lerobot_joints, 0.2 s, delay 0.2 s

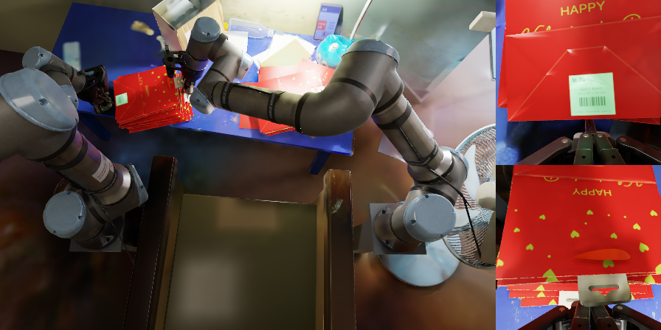R joints -30 -141 -67 -46 104 -40, 475 228 189, -8 36 -93, 98 22 0, 0. L joints -59 -95 -135 -45 73 109, 420 478 182, 7 -30 -95, -98 -22 0, 0. Camera -155 -7 1258, 31 1 -95, 1 -100 0
{"right_j1.pos": -29.7, "right_j2.pos": -141.0, "right_j3.pos": -66.9, "right_j4.pos": -46.0, "right_j5.pos": 104.3, "right_j6.pos": -40.4, "right_grip.pos": 0, "left_j1.pos": -59.3, "left_j2.pos": -94.9, "left_j3.pos": -135.3, "left_j4.pos": -45.1, "left_j5.pos": 73.0, "left_j6.pos": 108.7, "left_grip.pos": 0}

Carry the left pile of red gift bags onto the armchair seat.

{"right_j1.pos": -29.6, "right_j2.pos": -140.3, "right_j3.pos": -66.2, "right_j4.pos": -47.3, "right_j5.pos": 104.5, "right_j6.pos": -40.4, "right_grip.pos": 0, "left_j1.pos": -59.5, "left_j2.pos": -92.8, "left_j3.pos": -134.5, "left_j4.pos": -48.2, "left_j5.pos": 72.8, "left_j6.pos": 108.6, "left_grip.pos": 0}
